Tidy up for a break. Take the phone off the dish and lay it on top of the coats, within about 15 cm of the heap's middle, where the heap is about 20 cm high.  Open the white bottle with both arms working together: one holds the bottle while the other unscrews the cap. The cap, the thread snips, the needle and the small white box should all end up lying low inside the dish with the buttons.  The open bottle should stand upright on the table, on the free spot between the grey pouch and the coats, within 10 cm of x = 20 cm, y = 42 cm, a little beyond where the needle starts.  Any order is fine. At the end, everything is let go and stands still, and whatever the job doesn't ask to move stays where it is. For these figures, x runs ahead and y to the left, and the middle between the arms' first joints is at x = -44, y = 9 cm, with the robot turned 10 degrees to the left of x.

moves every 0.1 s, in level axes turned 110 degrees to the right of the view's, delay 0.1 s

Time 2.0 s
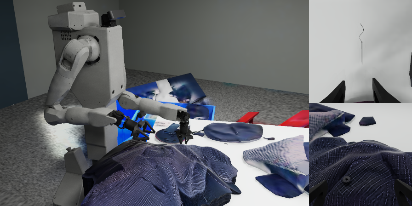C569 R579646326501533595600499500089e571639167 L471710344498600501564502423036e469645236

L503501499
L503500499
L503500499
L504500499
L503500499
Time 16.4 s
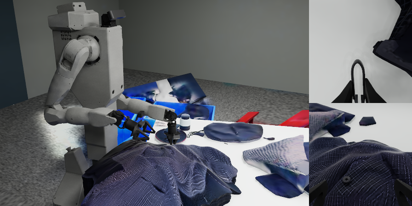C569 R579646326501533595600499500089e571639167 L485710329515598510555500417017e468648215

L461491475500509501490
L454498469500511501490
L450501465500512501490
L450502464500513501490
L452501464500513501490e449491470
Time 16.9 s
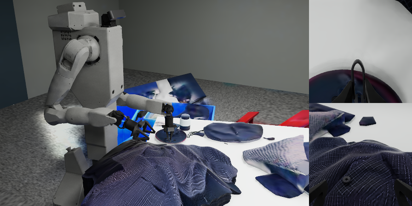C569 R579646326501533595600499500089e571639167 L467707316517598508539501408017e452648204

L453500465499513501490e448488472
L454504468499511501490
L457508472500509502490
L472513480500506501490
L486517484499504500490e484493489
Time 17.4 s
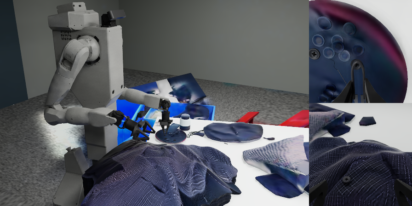C569 R579646326501533595600499500089e571639167 L445709302517598504521501402016e434643192

L493516491e491496495
L494513495
L495507499
L499503500
L500501500500500500515
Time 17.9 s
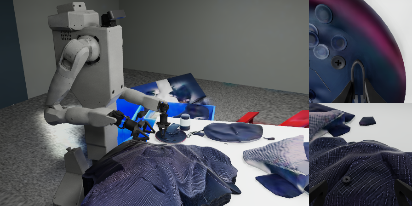C569 R579646326501533595600499500089e571639167 L443715297518598502519499402016e431642189

L500499501501500500515
L500499501501500500512
hold
hold
hold
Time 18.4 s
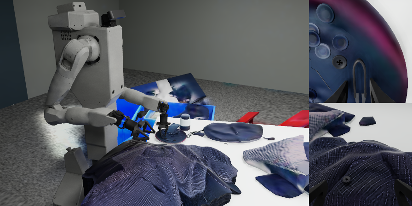C569 R579646326501533595600499500089e571639167 L443715298517598503519500402029e430642189

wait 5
L500496500
L500492500
L498482501500501500540
L496475501500501500540
L483474504500505503540
L472477506500510505527e463488509
L457483511500516508515e449482516
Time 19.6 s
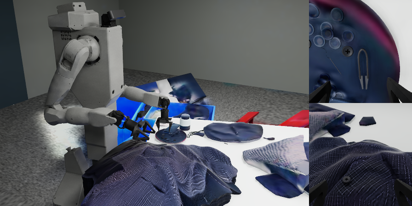C569 R579646326501533595600499500089e571639167 L439705299516599502512500401085e423639191

L444487515500519510505
L442489517501519510500
L447491514500517510500
L465494509500512507500e465480513
L478497506500508504500e473484509
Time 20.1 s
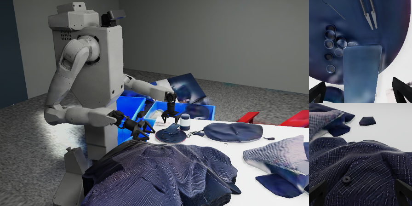C569 R579646326501533595600499500089e571639167 L415700305501600500482500402089e405632197

L489499502499504502500
L493499501
hold
hold
hold
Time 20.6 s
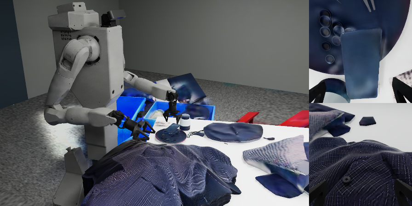C569 R579646326501533595600499500089e571639167 L413700305500600500479500402089e400628199

L501504498
L501508497
L500516495500499500500
L500522494
L501524494
L502523496
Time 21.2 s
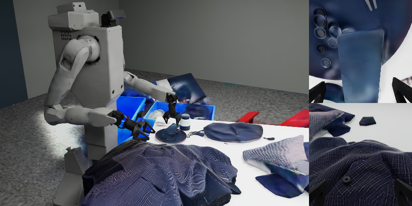C569 R579646326501533595600499500089e571639167 L412705305499600500480500402089e401629199

L501518498
L501514499
L501507501
L501504502
L501502501501500500463
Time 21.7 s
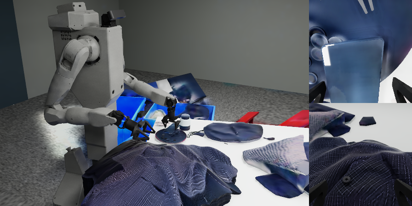C569 R579646326501533595600499500089e571639167 L412713303500600499480499402089e403630199

L501501500501500500463e497498500
L501501500500500500477
L501501500500500500488
L501501500500500499488
L500501499500500499488
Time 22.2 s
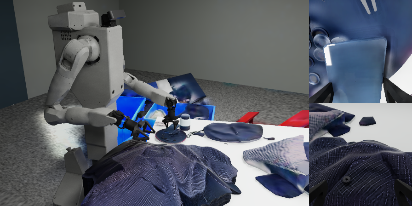C569 R579646326501533595600499500089e571639167 L413713304499600500480500402066e403630199

hold
hold
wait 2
L501496500
L502492499
L504481499
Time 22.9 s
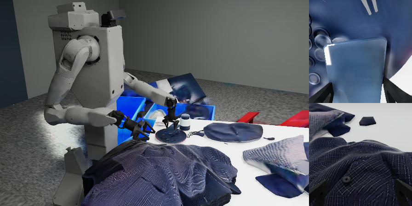C569 R579646326501533595600499500089e571639167 L413713304500600500480500402066e402630199

L506471499
L510460501
L513454502
R501500497e507498497 L524451505
R502499495e508497494 L530451506e486491509
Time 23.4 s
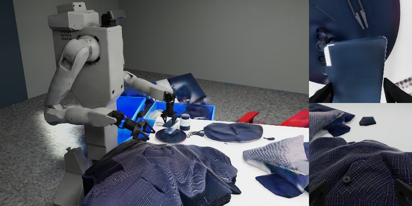C569 R579646326501533595600499499089e572639166 L419698302501600499480499402066e400628197

R504498489 L540453507e486492517
R506498484 L544451509
R509499476 L546450513
R511499472 L552452514e495498537
R512498468 L557458513502503499490e493495545
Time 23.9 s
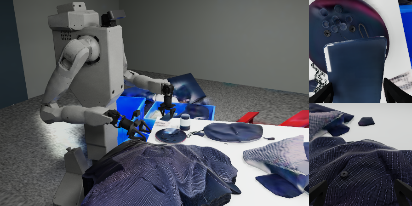C569 R582644319501532595600498499089e574635159 L444676304501600499481499402066e397627207

R512498467 L555460513501506500490
R511498466 L554462520502509501490e504498556
R511498466 L565467522503512499490e504493566
R512498466 L574474518501516498490e506488574
R512498466 L580475519500519498490e512486583
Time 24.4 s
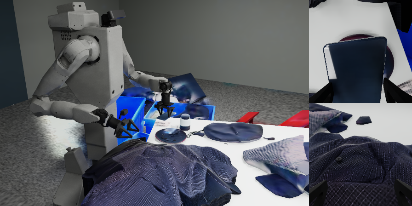C569 R589642303501532595600498500089e575625144 L468666307501600497468498405066e399626227

R511498468e491475472 L590474522500521498490e521484593
R510498469e487476474 L598472525500524498490e531481602
R509499474 L611471525500527497490e545481607
R507499478 L620470526500529497490e558480611
R504500485 L629469526500531497490e571479612
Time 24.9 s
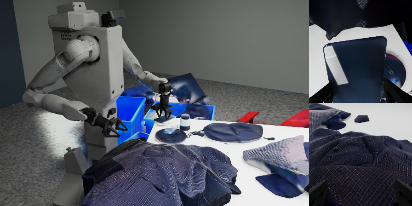C569 R594641290501532595600498500089e572615133 L488662311504600495452497412066e405624246

R503499491e489494494 L635468527500532498490e582476612
R501499496e487499499 L642469525501530498490e593474609
R501499498 L646470523501528498490e601471605
L649473520502523499490e609469597
L650476517502519499490e614467588
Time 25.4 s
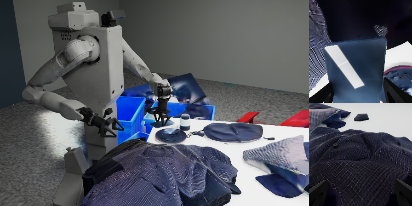C569 R595641287501533594600499499089e569612130 L519659316506599492435497424066e423621268

L649480513503514500490e618465577
L646484509503511500490e620464566
Re493502502 L643487506503508501490e622462556
Re493502502 L642489505503506501490e624460547
L635493502503505501490e620461537
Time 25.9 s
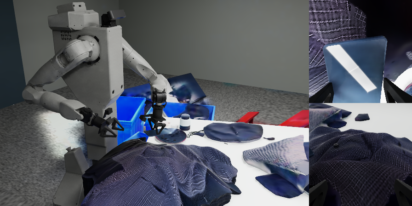C569 R595641286501533594600499500089e569612130 L553658320505599491428498431066e449615285

L629497500502504501490e617462528
L615503498502503501490e605465519
L601508496502502501490e594470511
L581511495e576475506
L562512495e559481502
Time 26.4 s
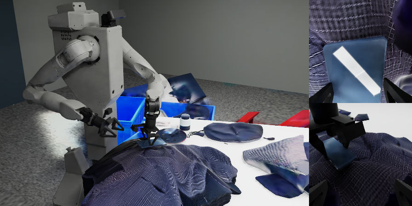C569 R595641287501533595600499500089e568613130 L580661320505600492426498432066e473609292

L540508496e537486501
L519503498
L503502499
L497503502
L498500501e497495504
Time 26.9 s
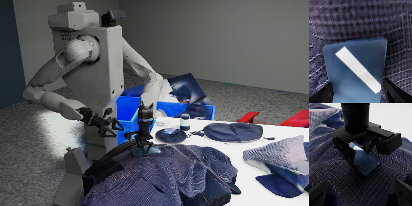C569 R595641287501533595600499500089e568613130 L594664319505600494426500433066e487604293

Le497495504
hold
L499499501
hold
hold
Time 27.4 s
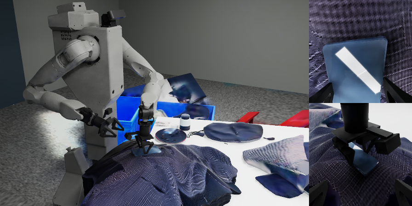C569 R595641287501533595600499500089e568613130 L594664319505600494426500433066e487603293

hold
L499500500500500500526
L499500500500500500526
L500500500500500500519
L501500502
hold
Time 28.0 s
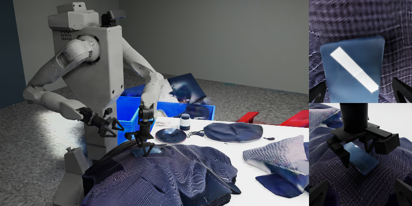C569 R595641287501533595600499500089e567613130 L593664319505600493426499433089e487603293

hold
hold
L498496500
L497492500
L489486501
L482480504501499499500
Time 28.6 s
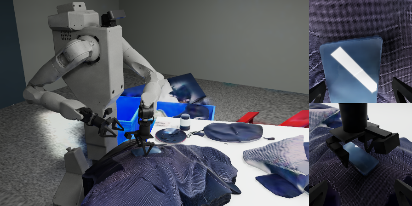C569 R595641287501533595600499500089e567613130 L592663318505600494426499433089e484602294

L467478506503497498500e460486518
L455481507504496499500e448485519
L439488510505494499500
L433494511506493498500
L426501506506492497500e420503495
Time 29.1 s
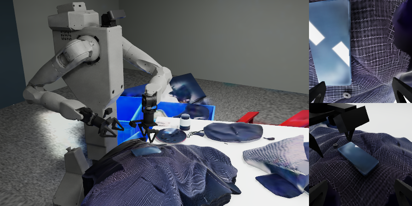C569 R595641287501533595600499500089e567613130 L573652321509600501430507429089e462598299

L419505503507491497500e414505487
L413504502507491496500e408506479
L406503504508490496500e403506471
L400504503509487495500e397508459
L393504502510484494500e393509447
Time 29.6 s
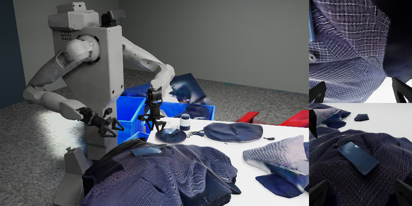C569 R595641287501533595600499500089e567613130 L550654322513599509437515424089e437600295

L387507497511478491500e388514430
L381511493512472489500e386518411
L375515487513464486500e385524387
L368519482515457483500e387527364
L360523477516450481500e394531338
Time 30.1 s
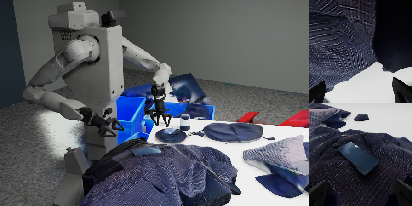C569 R595641287501533595600499500089e567613130 L524655324521595523459530414089e411606278

L352525473517444479500e408537308
L340526470519437477500e419536283
L325527467521430474500e431533258
L306532465523421471500e445529231
L285537462525412468500e462525207
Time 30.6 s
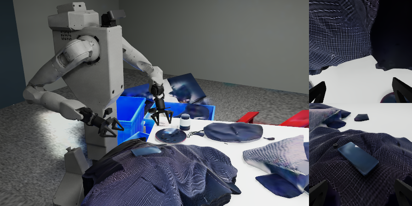C569 R595641287501533595600499500089e567613130 L514658322529590531480538409089e401615258

L288536464524415471500e464517220
L292536465523418474500e466510233
L295536465521422477500e468503246
L299535466520425479500e469497260
L304535466518428482500e470491273
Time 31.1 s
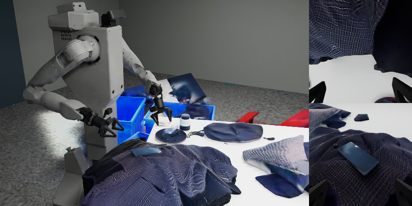C569 R595641287501533595600499500089e567613130 L508658321534585540499543409089e400624240

L287541463521421476500e490489252
L294540463519425478500e492485267
L302539463518429481500e492481282
L286545460520422475500e514479267
L295543459519426477500e514476282
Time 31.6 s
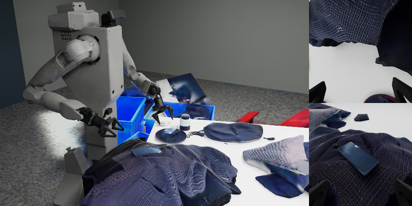C569 R595641287501533595600499500089e567613130 L499660321534580549517546413089e401629222

L303542460517430479500e512473298
L289550457521424473500e533471289
L299548457519429475500e530469306
L287555454523423469500e549469304
L298553453521428471500e545467321
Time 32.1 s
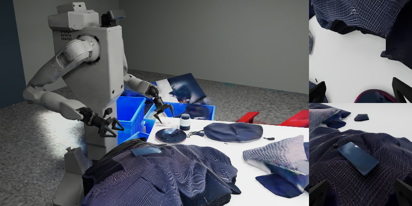C569 R595641287501533595600499500089e567613130 L487662321532573560538548421089e405632202

L309551454519433474500e540465339
L299557451522428468500e556467344
L291563448526425462500e571472354
L307560449523431466500e564473373
L303565446526428461500e575478388
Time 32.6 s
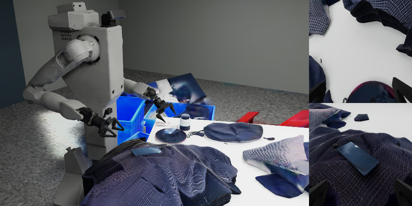C569 R595641287501533595600499500089e567613130 L470665321527560575564547439089e414632179

L302569443528427457500e582485408
L309572443530429456500e584494433
L323573444531432457500e581503459
L344573451531439463500e571511485
L369572458529448470500e560518507
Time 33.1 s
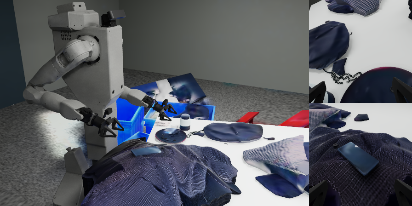C569 R595641287501533595600499500089e567613130 L426680314497530595598520497089e435633161

L408564470523462481500e546521522
L449551486516476491500e533521531
L485532503508490497500
L501512513505498500500
L500502510504499501500
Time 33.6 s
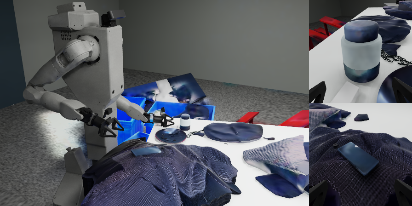C569 R595641287501533595600499500089e567613130 L401701308465510593594500535089e449639167

L498501504
L500502501
L500502499
hold
hold
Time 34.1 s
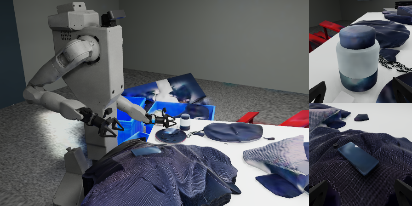C569 R595641287501533595600499500089e567613130 L400700310465508593594500535089e449640170

hold
L499501503
L498502507
L495503516
L492502525
L491500528
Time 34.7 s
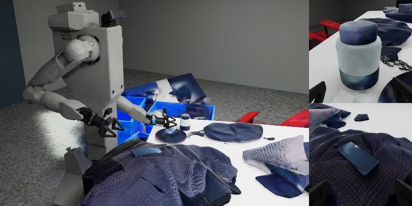C569 R595641287501533595600499500089e567613130 L399703313464509593593500536089e449641174

L491499527
L492499523
L493500520
L493500519
L493500519
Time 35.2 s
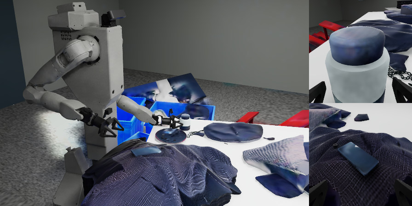C569 R595641287501533595600499500089e567613130 L395703324464508593593501536089e446644183

L495499515
L496498511
L498499506499501500483
L499501502499501500483
L499500501500500500490
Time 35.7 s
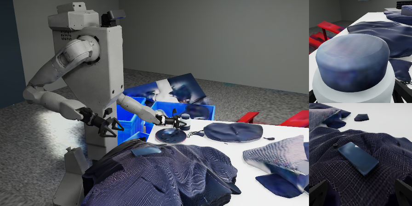C569 R595641287501533595600499500089e567613130 L393702329465508593594501535083e445645188

L499500501500500499490
L500501500500500499490
hold
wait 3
R496499502499498498500 L500497500
R491498503497497496500 L501494500
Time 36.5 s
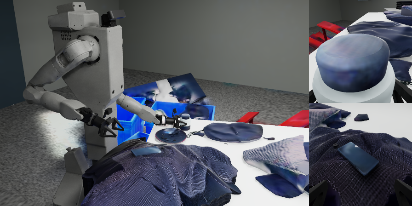C569 R595641287501533594600498500089e569613131 L393702329465508593594500535083e445645188

R482495507494493491500 L504486500
R475491511492489487500 L506478499
R467487515489485482500 L515471500501504501490
R461485517487483478500e552521529 L522465503503507501490
R456484520486481476495e564528546 L533467506504511501490
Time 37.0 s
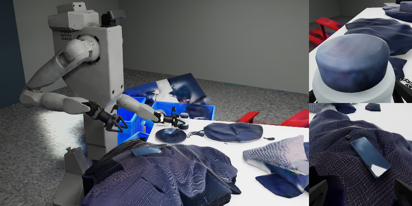C569 R581640290494552585594475522089e582617136 L398697326468513594595500532083e444643181

R456480522487481477495 L542470508503515501490
R457484522486480476495e541543576 L549477507502519501490
R449486523484476472500e492557586 L553480506503521501490
R439486526484474474500e481561599 L553481506503521502490
R432488529483471473500e487559616 L552480507503520502490
